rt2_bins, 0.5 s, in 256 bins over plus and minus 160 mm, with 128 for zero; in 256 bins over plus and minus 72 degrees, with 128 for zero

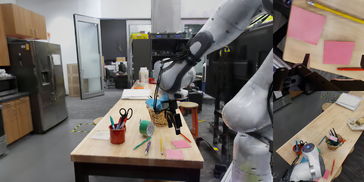R 313 -63 84, -14 -13 -98, 77 -64 -3, 85. Camera -50 657 421, 63 -76 -18, -77 -64 -1

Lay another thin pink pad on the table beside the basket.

0 173 82 161 140 119 183 0
